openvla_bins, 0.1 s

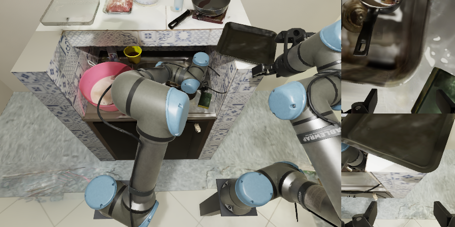R 358 -145 694, -4 6 100, 100 -3 4, 88. L 144 -117 1121, 2 42 91, 99 -16 6, 87. Camera 1085, 2 -53 -85

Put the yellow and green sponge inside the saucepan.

128 128 128 128 128 128 255 132 130 127 127 132 133 254
